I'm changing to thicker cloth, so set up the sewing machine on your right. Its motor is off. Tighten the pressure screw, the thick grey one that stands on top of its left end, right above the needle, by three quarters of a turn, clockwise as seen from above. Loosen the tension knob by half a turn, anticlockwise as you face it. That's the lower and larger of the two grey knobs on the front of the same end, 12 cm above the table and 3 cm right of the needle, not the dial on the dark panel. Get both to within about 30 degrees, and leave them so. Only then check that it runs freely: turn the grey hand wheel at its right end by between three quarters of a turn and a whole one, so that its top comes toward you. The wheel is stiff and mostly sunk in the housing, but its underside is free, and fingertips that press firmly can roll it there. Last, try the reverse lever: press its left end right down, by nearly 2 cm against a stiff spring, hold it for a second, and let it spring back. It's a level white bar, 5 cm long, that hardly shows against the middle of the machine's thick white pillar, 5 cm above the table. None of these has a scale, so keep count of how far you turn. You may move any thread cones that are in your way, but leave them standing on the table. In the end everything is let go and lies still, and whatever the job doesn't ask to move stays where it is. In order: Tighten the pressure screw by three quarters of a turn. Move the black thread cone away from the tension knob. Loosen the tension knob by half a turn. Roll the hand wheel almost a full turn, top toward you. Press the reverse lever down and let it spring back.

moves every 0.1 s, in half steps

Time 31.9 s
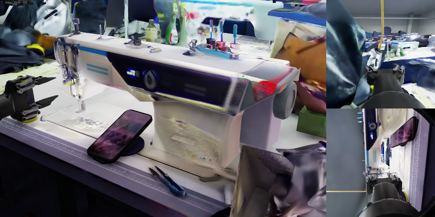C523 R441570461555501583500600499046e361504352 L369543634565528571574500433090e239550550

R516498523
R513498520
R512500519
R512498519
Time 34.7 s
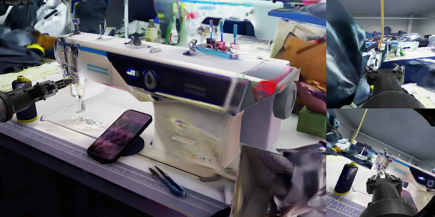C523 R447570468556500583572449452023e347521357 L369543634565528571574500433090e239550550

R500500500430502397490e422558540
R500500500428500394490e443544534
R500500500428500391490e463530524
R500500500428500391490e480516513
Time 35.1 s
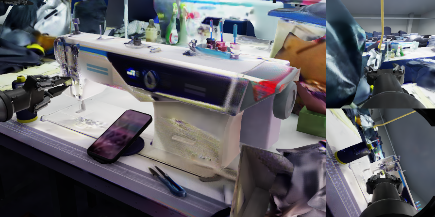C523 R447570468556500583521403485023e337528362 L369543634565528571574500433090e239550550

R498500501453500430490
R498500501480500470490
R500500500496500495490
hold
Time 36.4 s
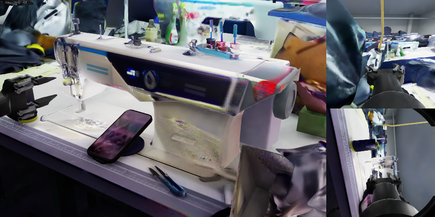C523 R443568452560502580511401494044e336511357 L369543634565528571574500433090e239550550

R525492438509510531500
R529486442512510531500
R533486441510512533500
R533488441509510531500e546414484
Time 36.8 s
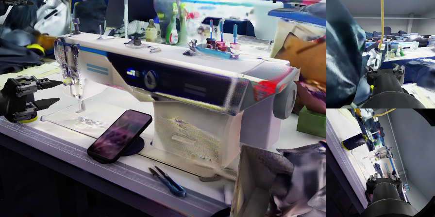C523 R450565439565510575534407483044e340497354 L369543634565528571574500433090e239550550

R532486443510510530500e557408486
R535492440512510531500
R537496441513510530500
R523498464505506516500
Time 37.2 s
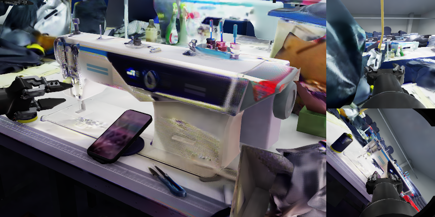C523 R457563428568516572550419471044e351483352 L369543634565528571574500433090e239550550

R526504465510506513500
R541504455519512518500
R535508460511510514500
R532508463513508513500
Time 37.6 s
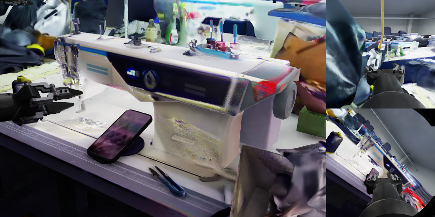C523 R464563421571515569556428459044e356481352 L369543634565528571574500433090e239550550

R544506453521512514500
R535512457514510512500e513518497
R534512459513508513500e476546496
R548502450521512514500
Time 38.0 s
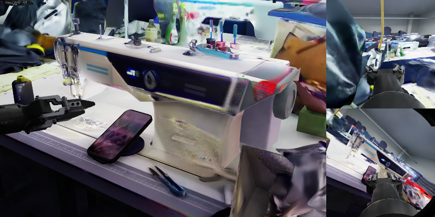C523 R472565413574515566560441446044e358485351 L369543634565528571574500433090e239550550

R543500457517512509500
R541504458516512508500e494540499
R548506455520512512500e503540500
R541502458516512511500
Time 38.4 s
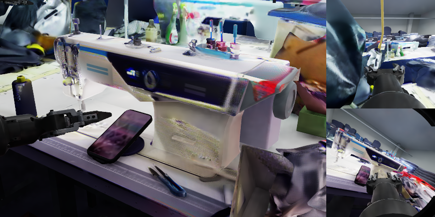C523 R481565404578512561559454433044e357494351 L369543634565528571574500433090e239550550

R546504464515510506500
R557508466519510505500e508564504
R552510470515510503500e495578506
R558504467516512498500
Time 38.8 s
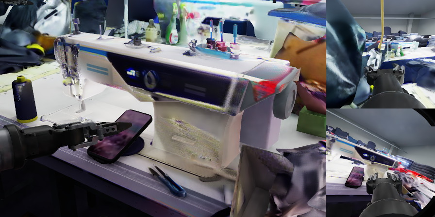C523 R491566398582507556555465424044e359505352 L369543634565528571574500433090e239550550

R565506470518512497500
R569512475518510497500e519592521
R567512476518510497500e512604529
R572506469519514492500
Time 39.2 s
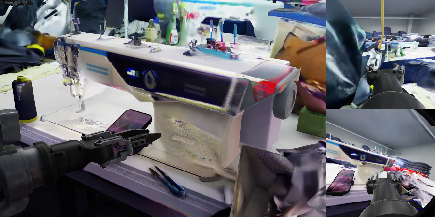C523 R504568393586498551548474416044e364521356 L369543634565528571574500433090e239550550

R568506473518512494500
R543508484510508497500e515564529
R535508486507506499500e505566532
R535502480510508497500
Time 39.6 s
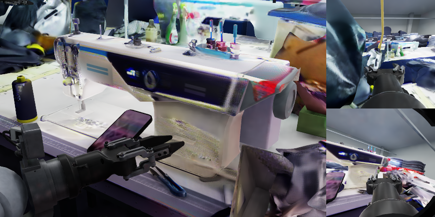C523 R514570390589492545543480412044e368533362 L369543634565528571574500433090e239550550

R535500486509506495500
R527504489506504498500
R521506491504504499500e508544529
R518504494504502499500e502548532
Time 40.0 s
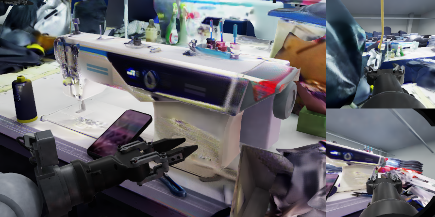C523 R519570388590489543541483410044e371540366 L369543634565528571574500433090e239550550

R517498489506504498500
R515500491504504499500
R515502493504502499500
R516502495504502499500e508530524
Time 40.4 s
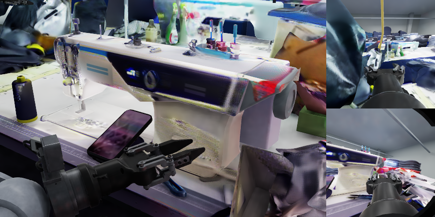C523 R522570387590487541539485409044e372544369 L369543634565528571574500433090e239550550

R510502497e503526520
R504498495
hold
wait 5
R527498512500502497500
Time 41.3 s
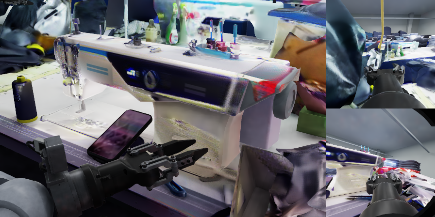C523 R523571387591486540538486409044e374547372 L369543634565528571574500433090e239550550

R552494525502502496500
R559488533502502493500
R558490529502502493500e553526540
R562496531504502495500e557526547
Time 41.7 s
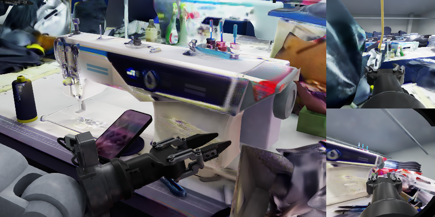C523 R535570393591482539536486408044e384551378 L369543634565528571574500433090e239550550

R561488526504504495500
R559488527502504493500
R562492528502502493500
R559492527
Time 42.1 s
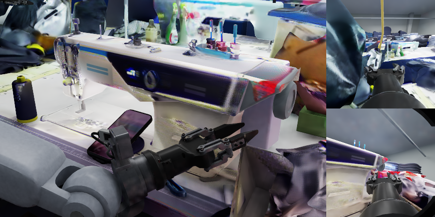C523 R547567399590477536534486407044e396553386 L369543634565528571574500433090e239550550

R551492524502502496500e554506547
R544494521e548506549
R541490514505504496500
R525490506
